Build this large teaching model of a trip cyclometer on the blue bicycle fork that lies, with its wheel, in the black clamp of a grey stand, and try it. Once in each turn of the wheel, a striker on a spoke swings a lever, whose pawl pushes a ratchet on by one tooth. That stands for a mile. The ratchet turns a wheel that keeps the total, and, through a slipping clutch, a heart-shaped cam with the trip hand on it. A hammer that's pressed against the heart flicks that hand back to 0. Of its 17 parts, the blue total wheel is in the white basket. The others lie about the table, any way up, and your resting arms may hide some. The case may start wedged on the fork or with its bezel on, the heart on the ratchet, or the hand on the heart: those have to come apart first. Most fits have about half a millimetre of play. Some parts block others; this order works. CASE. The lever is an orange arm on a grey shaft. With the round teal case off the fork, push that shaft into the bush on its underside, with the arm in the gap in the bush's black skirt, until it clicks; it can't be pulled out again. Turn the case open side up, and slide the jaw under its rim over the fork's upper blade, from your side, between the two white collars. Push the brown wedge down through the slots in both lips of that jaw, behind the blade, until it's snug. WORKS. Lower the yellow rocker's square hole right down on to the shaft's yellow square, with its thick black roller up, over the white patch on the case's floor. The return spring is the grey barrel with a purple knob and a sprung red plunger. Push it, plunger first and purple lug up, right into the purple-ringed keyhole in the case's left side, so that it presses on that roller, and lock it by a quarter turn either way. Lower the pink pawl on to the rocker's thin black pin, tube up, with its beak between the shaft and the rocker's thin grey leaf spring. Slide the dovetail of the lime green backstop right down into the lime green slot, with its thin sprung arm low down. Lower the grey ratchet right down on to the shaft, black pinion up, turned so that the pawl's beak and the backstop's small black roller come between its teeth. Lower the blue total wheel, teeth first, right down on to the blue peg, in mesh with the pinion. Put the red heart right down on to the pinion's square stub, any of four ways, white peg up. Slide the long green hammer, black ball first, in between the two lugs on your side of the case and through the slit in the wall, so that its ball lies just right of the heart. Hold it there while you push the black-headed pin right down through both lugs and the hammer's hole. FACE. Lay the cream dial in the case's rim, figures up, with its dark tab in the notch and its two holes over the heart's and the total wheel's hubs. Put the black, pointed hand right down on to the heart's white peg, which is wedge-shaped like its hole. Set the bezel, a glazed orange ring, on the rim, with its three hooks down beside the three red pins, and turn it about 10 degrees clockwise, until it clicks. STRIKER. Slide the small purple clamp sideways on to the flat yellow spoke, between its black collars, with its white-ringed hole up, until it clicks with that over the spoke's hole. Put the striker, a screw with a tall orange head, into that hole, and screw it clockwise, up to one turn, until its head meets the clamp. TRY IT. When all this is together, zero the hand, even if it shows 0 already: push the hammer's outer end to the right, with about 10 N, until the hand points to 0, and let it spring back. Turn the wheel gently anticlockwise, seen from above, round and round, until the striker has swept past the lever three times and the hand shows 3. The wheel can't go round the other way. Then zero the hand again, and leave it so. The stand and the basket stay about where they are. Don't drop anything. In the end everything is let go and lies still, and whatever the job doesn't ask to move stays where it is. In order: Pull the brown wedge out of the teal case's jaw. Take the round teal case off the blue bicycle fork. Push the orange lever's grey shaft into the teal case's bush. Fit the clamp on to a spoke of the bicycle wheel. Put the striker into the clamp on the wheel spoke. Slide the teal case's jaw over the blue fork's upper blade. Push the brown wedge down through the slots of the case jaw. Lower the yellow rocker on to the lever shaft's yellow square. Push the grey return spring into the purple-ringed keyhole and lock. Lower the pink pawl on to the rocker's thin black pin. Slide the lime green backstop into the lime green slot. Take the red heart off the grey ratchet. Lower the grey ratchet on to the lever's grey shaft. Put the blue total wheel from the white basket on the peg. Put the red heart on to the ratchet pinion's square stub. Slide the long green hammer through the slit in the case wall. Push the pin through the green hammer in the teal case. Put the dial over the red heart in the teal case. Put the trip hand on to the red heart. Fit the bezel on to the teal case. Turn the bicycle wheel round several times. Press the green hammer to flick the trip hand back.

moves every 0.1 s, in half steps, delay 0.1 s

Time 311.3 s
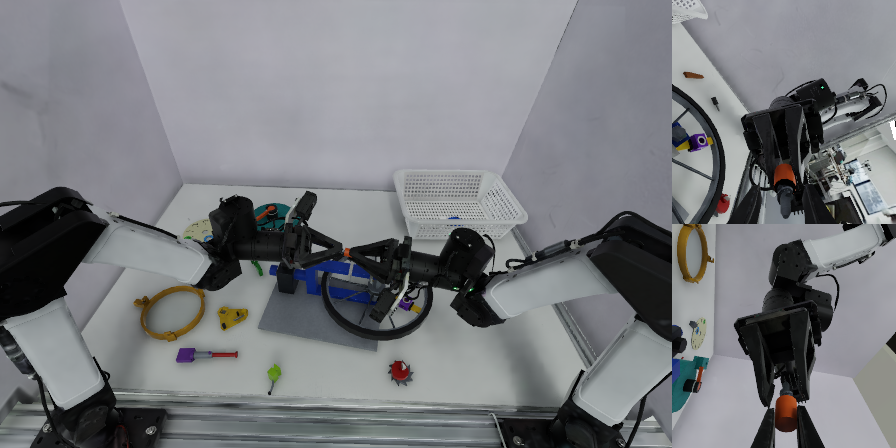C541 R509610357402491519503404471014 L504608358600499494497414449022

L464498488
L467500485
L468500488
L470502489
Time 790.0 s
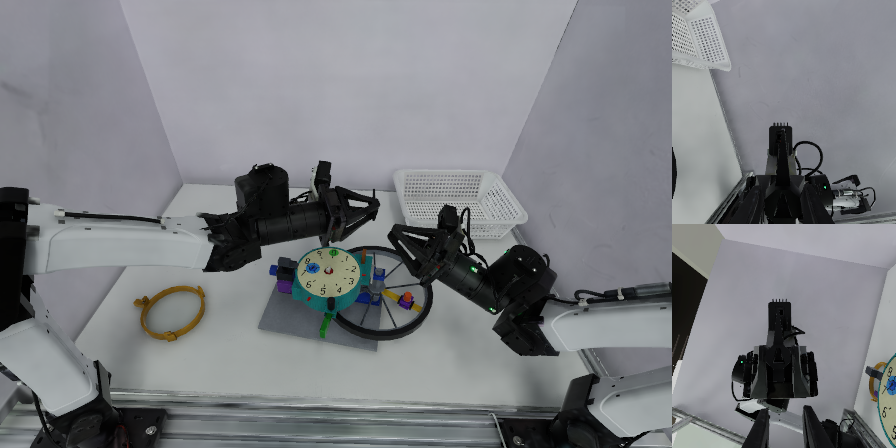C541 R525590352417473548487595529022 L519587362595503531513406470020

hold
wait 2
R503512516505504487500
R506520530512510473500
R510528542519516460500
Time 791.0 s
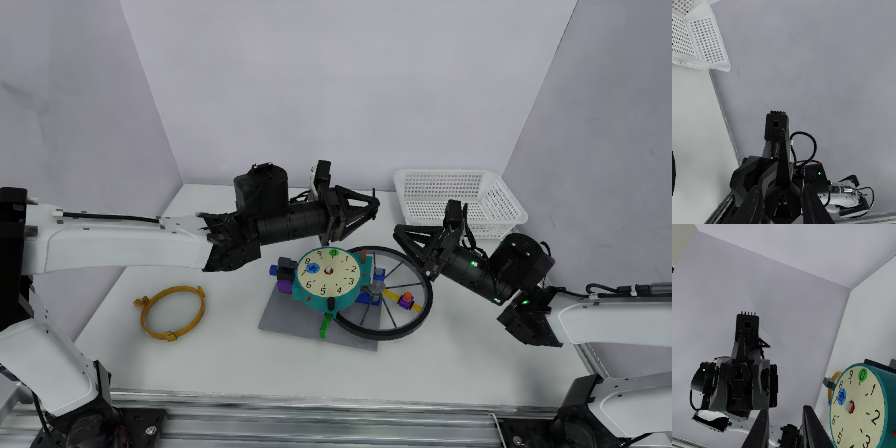C541 R529597360417489555510593535022 L519587362595503532513406470020

R517522539529508447500 L509560527502490550490
R521520536529506445500 L514568526503492559490
R525518535529504445500 L516590525503492565490
R528518532527502444500 L514618520500494575490
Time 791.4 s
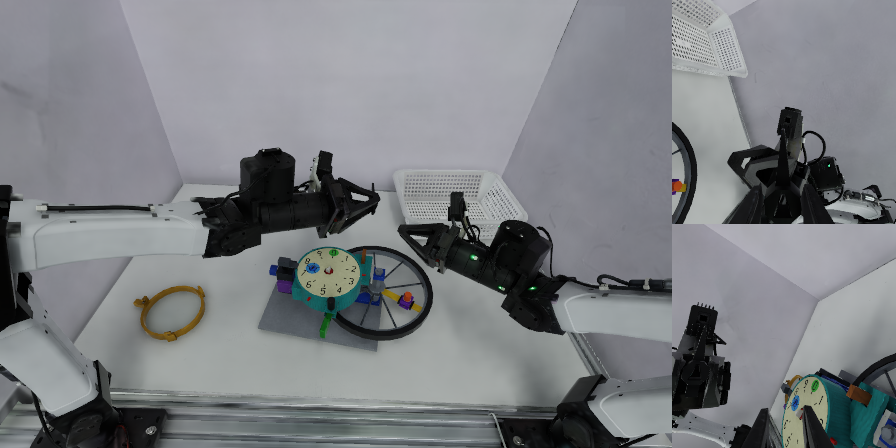C541 R532602366419503559534584543022 L519586366592515536527409468020

R532520529526500443500 L508634514498496578490
R534522523524496443500 L499632504498500578490
R537520520524494443500 L490620498501502577490
R541520516524490443500 L481612495501506577490
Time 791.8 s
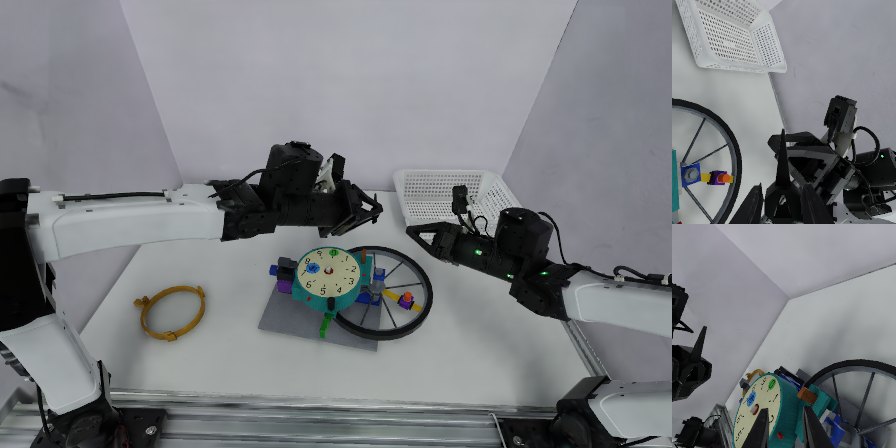C541 R538608370423518561555568548022 L520595368584539539552421468020

R545520511522488442500 L476606491501508577490
R549518506520484441500 L467604485501510577490
R549516499519482443500 L460602481499512577490
R552514492517478442500 L453598478498514578490
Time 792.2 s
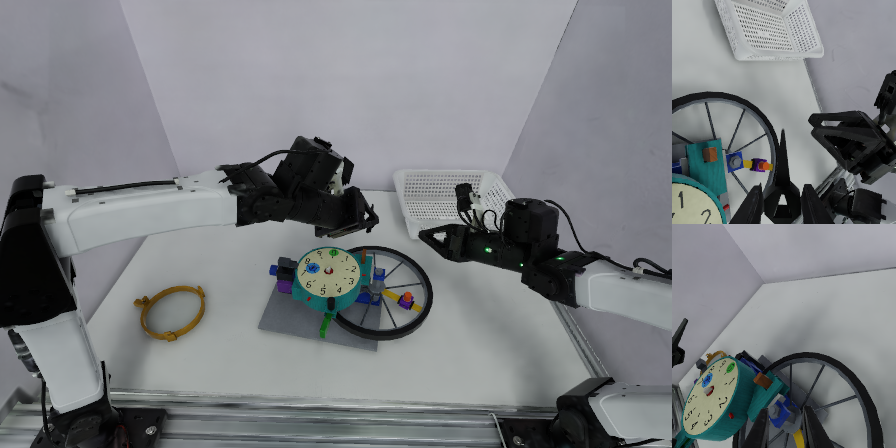C541 R547613373429534561569548554022 L518602369571558539570438465020

R555516484515474444500 L449594476498514578490
R557514474515470444500 L442586474499518577490
R560512467512466445500 L433582468496520578490
R558508454511462449500 L427576466496522578490
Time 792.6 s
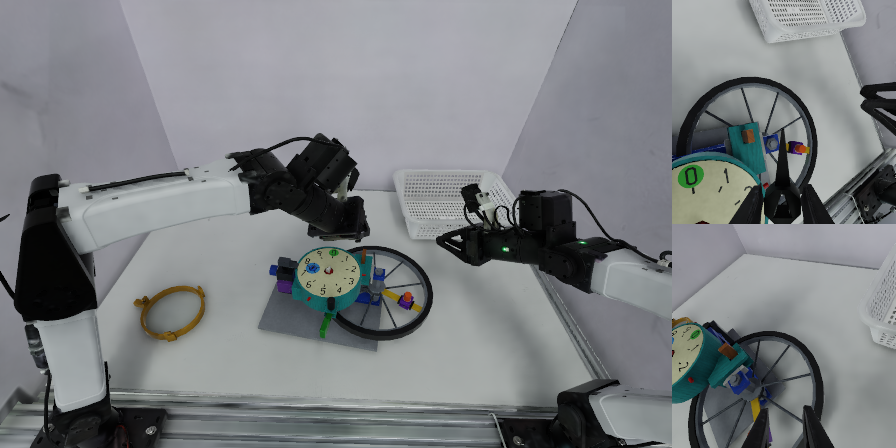C541 R557616372435548558575527561022 L513607367556574537582458460020

R557504446508460452500 L427568466495522575490
R537500454507466464500 L438564470496518562490
R527498450505466470500 L442564472493516557490
R520496452503466475500 L446560473493514553490
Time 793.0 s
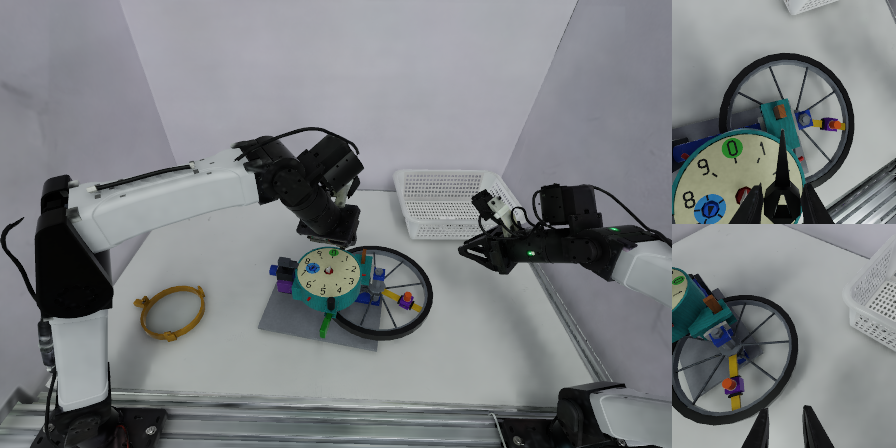C541 R567618366440560552570509570022 L507610364540585534586478454020

R523492455503468480500 L453554478494514549490
R520486463504472482500 L456550479496514545490
R510488467503476486500 L463546480495512541490
R500486477503480493500 L470550484494508534490
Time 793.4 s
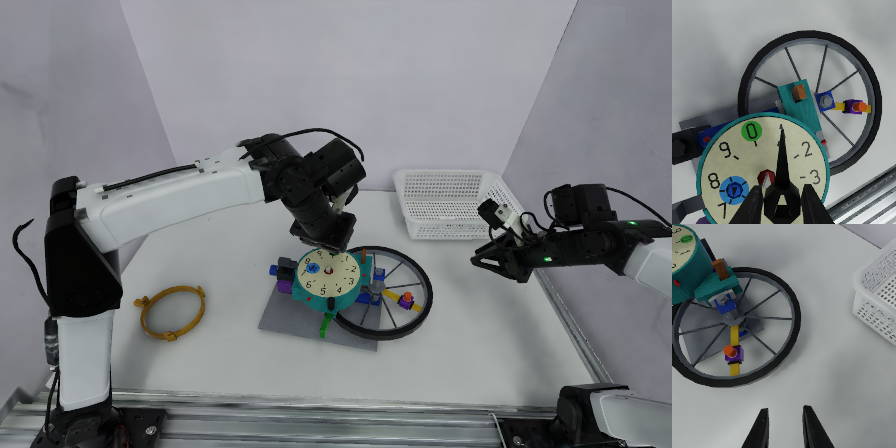C541 R572619361441567546563502577022 L502612363530590532586489450020

R495484485503486497500 L477552487494506528490
R494484493502490501500 L479556488495506524490
R493482497504492501500 L481560488495506524490
R492480499504492501500 L483566489495504524490
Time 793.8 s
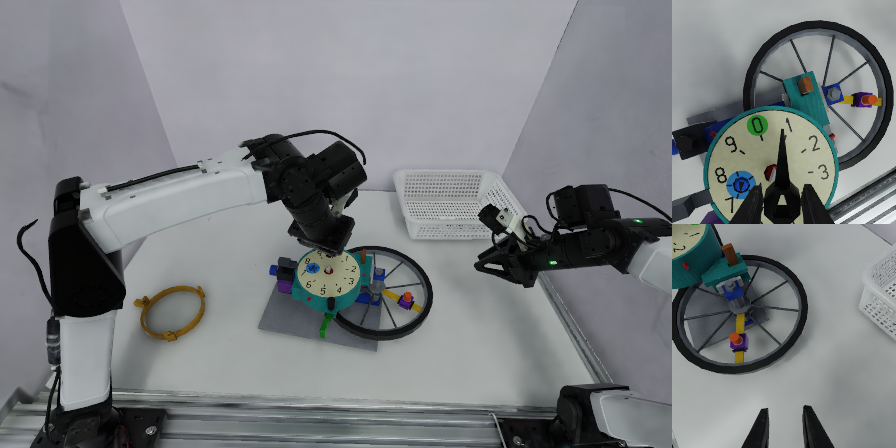C541 R572620358441569543560501580022 L501614362526591531586493449020

R493480502504494501500 L486554491497504520490
R493482502504494501500 L490548492498504516490
R496492500 L488544491496504516490
L488540491496504516490
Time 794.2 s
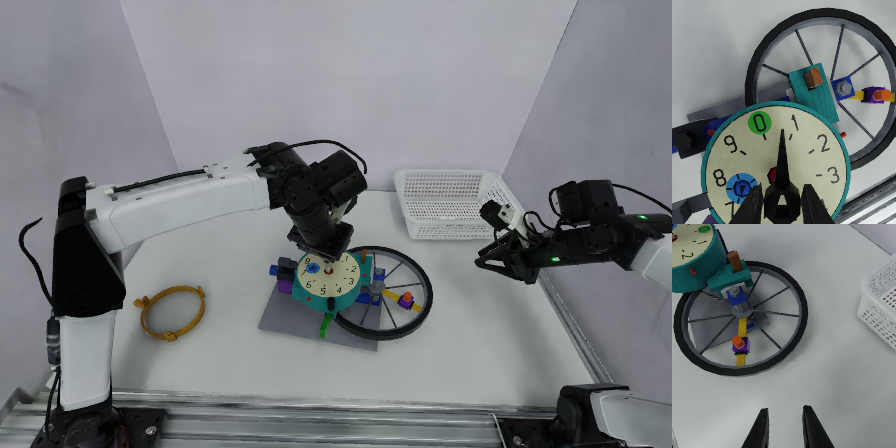C541 R572617359440567543558499581022 L500617362524592531586495449020

R498504499 L488532491496504516490
L488532491496504516490
L488532491496504516490
L488532491496504516490
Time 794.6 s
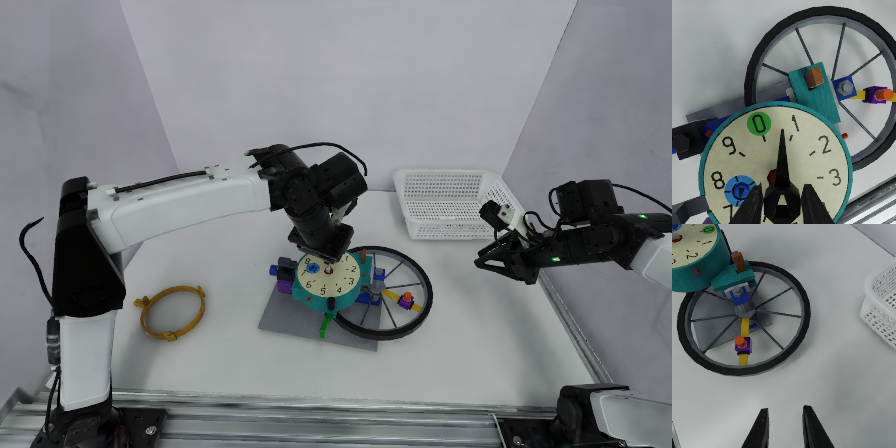C541 R572617358439567542557500582022 L500618362524592531586495449020

L488530491497504514490
L488528491495502513490
L489518494496500509490
L493506497
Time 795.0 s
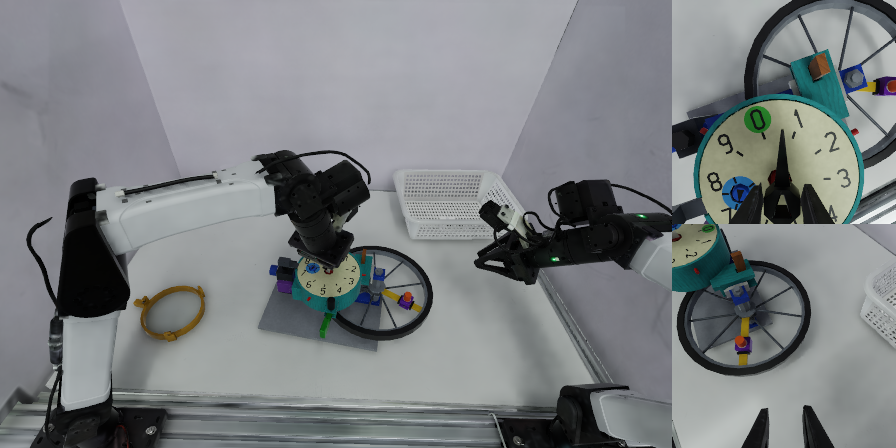C541 R572617358439568542557500582022 L499621361519594529585499447020

hold
L500494500
L502492501
L502492501
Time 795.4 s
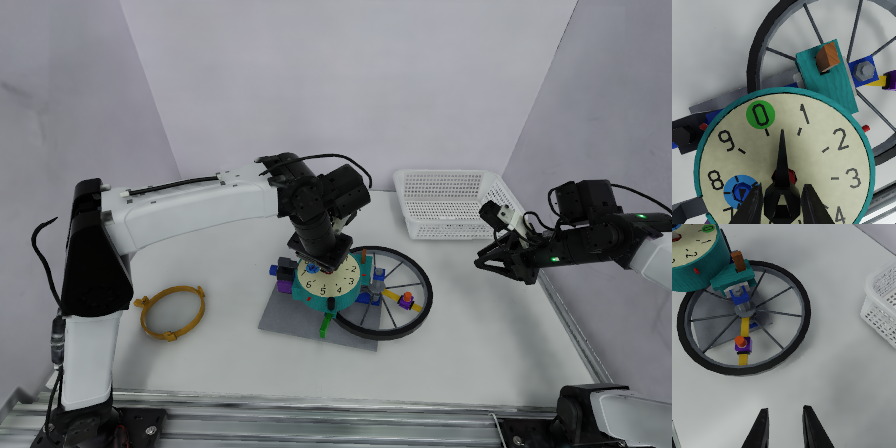C541 R572617358439568542557500582022 L498622361517594529585501447020

L502492501
L502492501
L502492501
L502494501
L502494501
L502494501
L504496501
L503496503501500496490
L502498505
L502500505504500495490
L504504506504500495490
L502508505
L502504505502500494490
L504502506502500494490
L502504505502500494490
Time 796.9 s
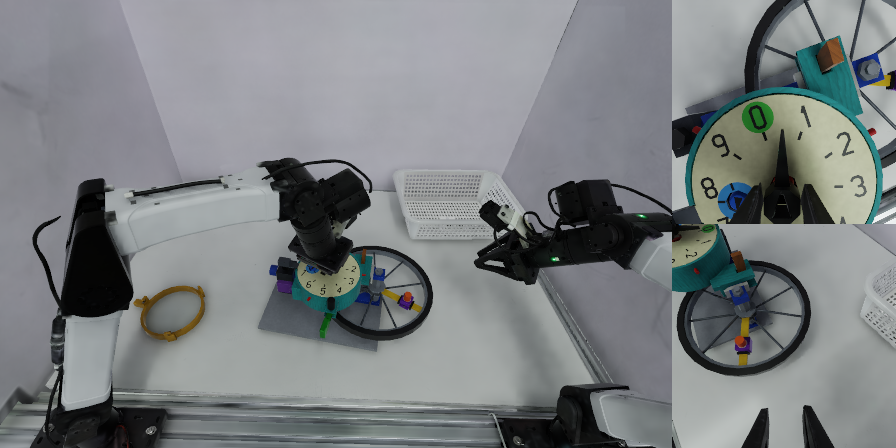C541 R572617358439568542557500582022 L499624361517594529585501447020

L501508503
L501514503
L503504503502500494490
L501502503
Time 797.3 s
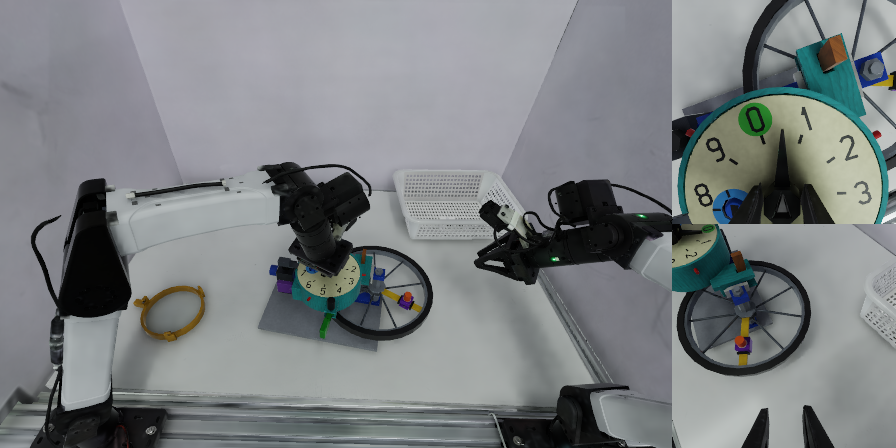C541 R572617358439568542557500582022 L499626361517594529585500447020

L501504503
L501504503
L501504503
L501502503
L501504503
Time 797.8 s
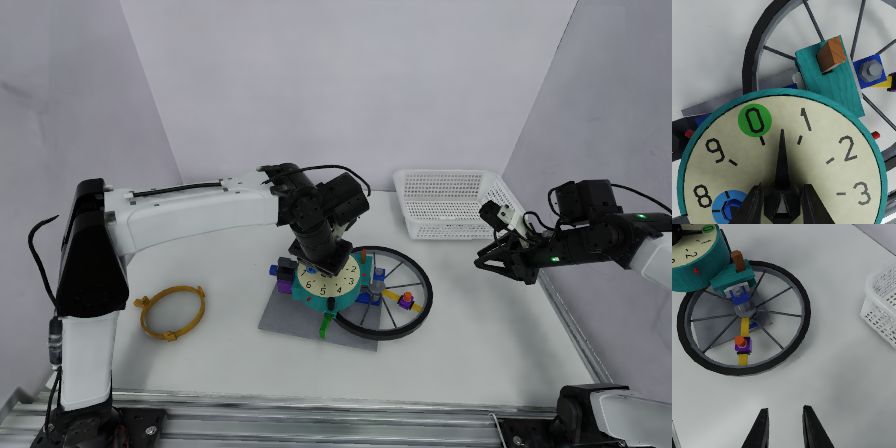C541 R572617358439568542557500582022 L499626361518594529585500447020

L501504503
hold
hold
hold
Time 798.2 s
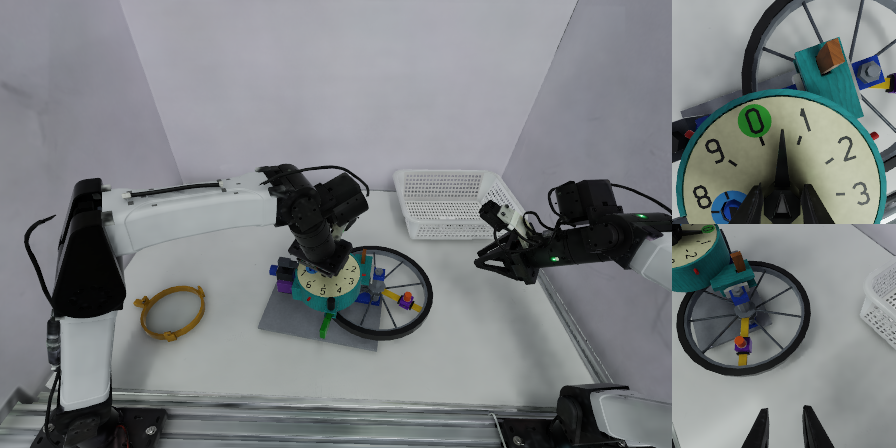C541 R572617358439567542557500582022 L499626361519593530585499447020

hold
hold
L500500500500500500514
L502496501502500501510
L498482495502500501509
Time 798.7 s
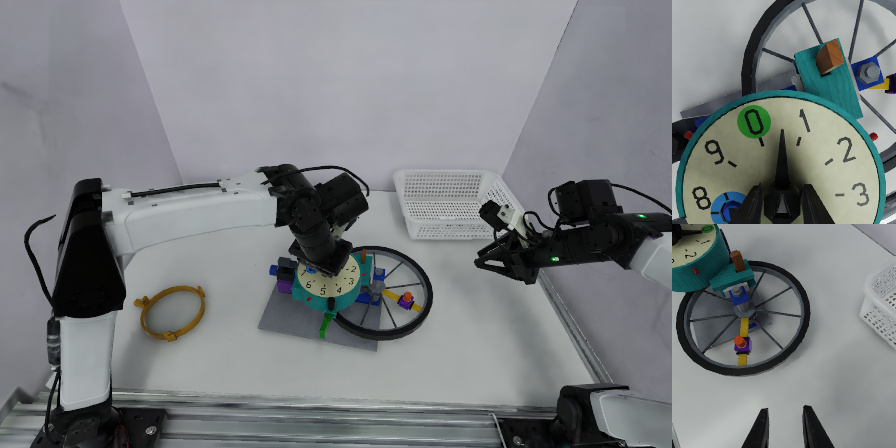C541 R572617358440568542557500582022 L499626361519593530585499447025

L492466488
L486442480
L481416471
L484420475
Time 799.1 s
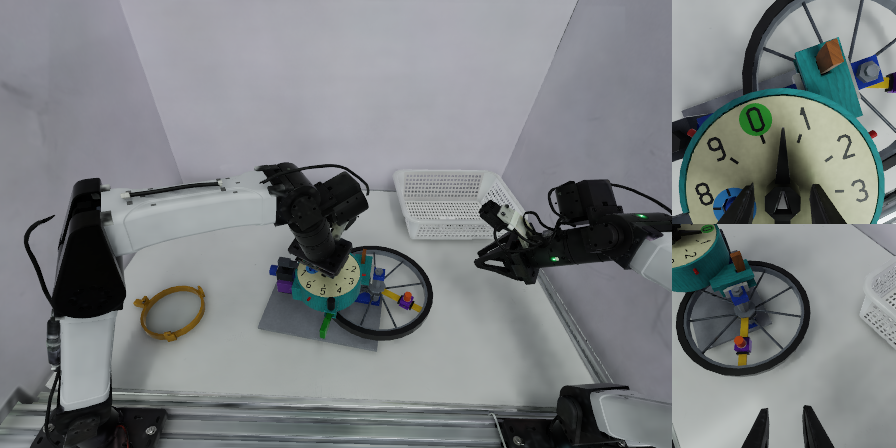C541 R572617358440568542557500582022 L499624361519594530585500447030

L484440479
L482464485
L485474490
L488474491
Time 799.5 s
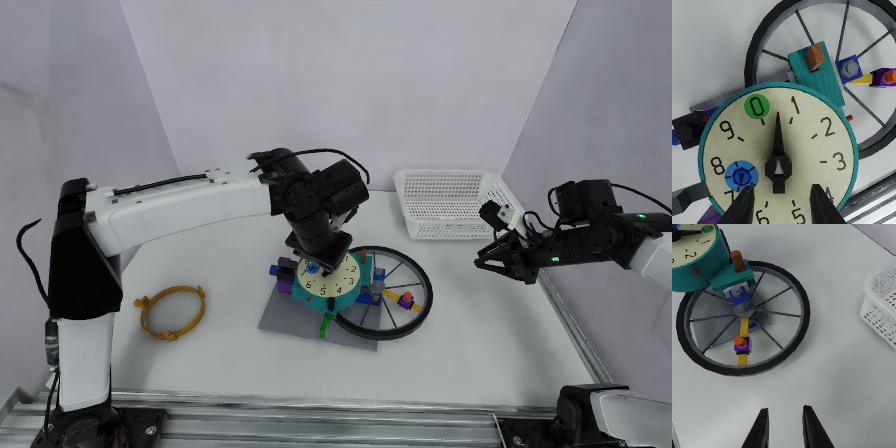C541 R572617358440568542557500582022 L498619359519594530584500446030

L491472495
L493474495
L495478496
L497486497
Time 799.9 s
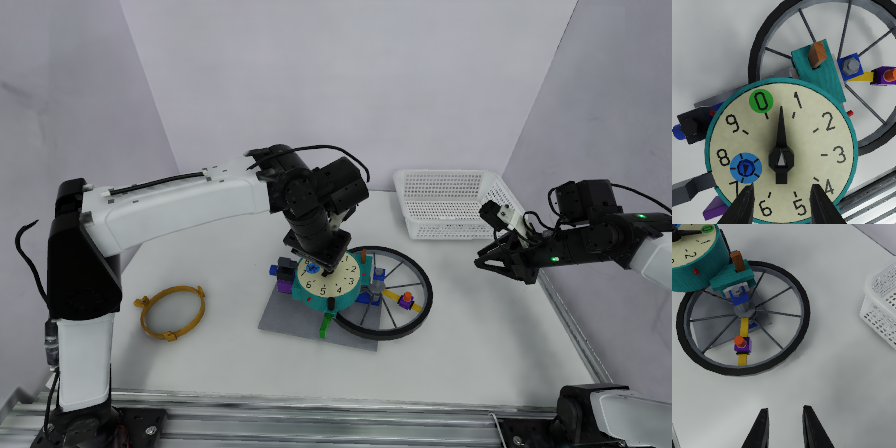C541 R572617358440568542557500582022 L498617358518594530585500447030

L498494499
hold
L501504503
L502504501
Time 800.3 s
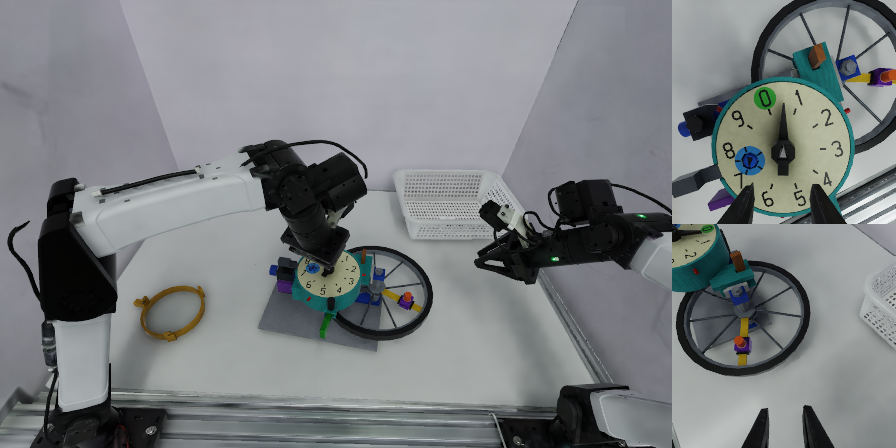C541 R572617358440568542557500582022 L497615358519593531585500448030

L502504501
L502504501
L502504501
L502504501
L502504501
L502504501
L502504501
L475500516497492501500
L450496530496484500500
L424494544493476502500
L428494537493478502500
L422494532490476503494
L419500521488476504494
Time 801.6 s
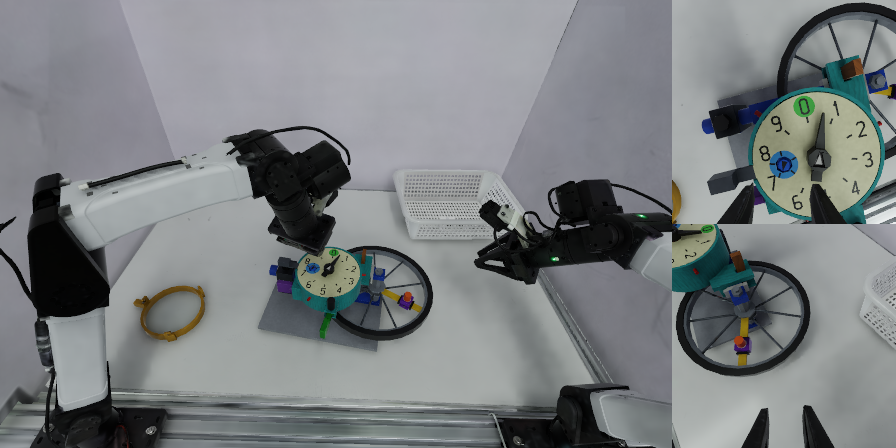C541 R572617358440568542557500582022 L490613364517593533590500456029

L407506520485472505500
L394510520485468505500
L389512518484466503500
L401516508484470503500
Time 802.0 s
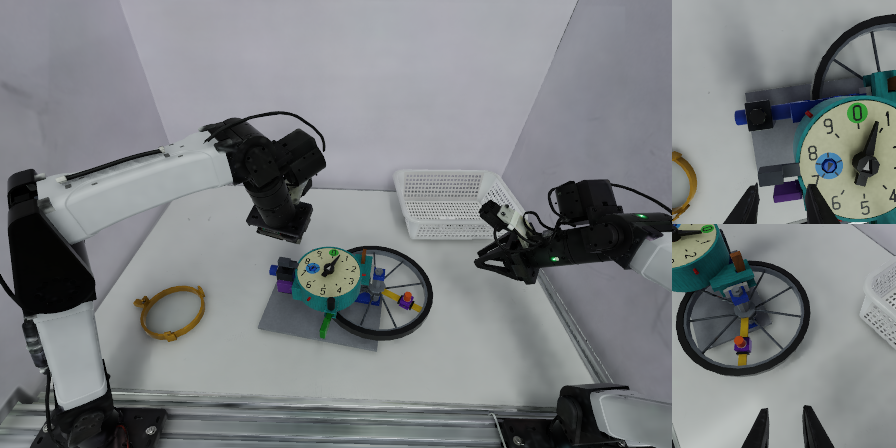C541 R572617358440568542557500582022 L477612369511594532595500468025

L407526503484472503500
L409538502485472501500
L416544501485472501500
L419548504487472500500
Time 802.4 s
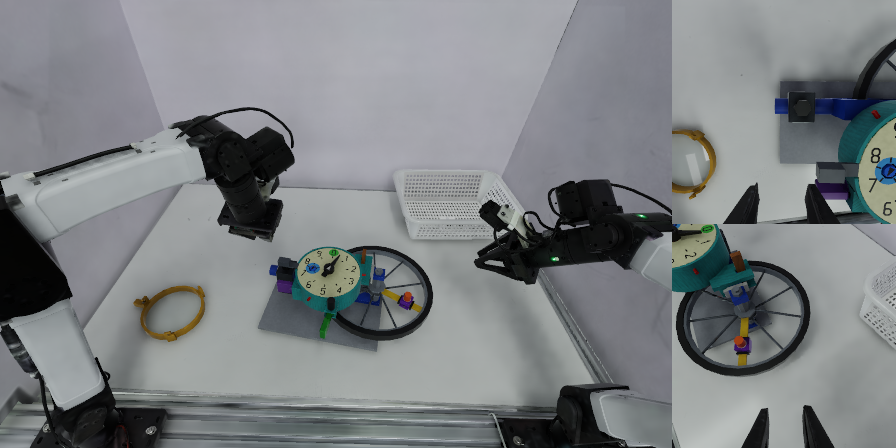C541 R572617358440568542557500582022 L463615370505596528598501482025

L428550509491472496500
L434552509491474495500
L437558508491474495500
L439562509494474493500
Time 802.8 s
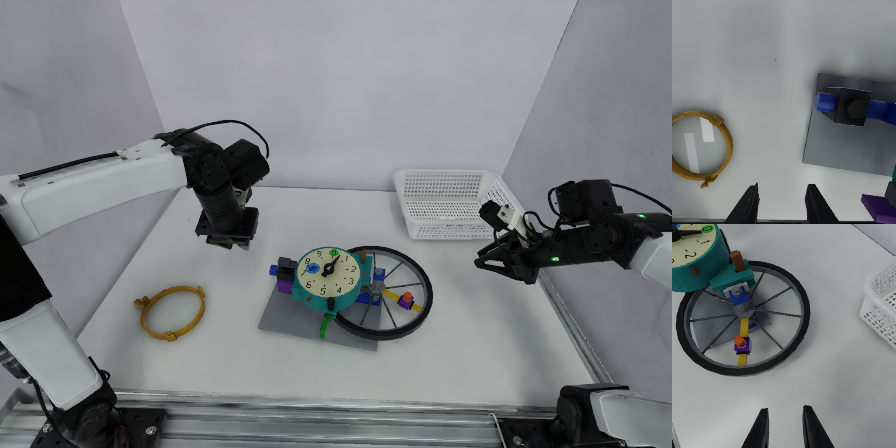C541 R572617358440568542557500582022 L450622371499597524600502495025

L445562505494478493500
L445566498494478493500
L447566493496478494500
L445570488494476493500
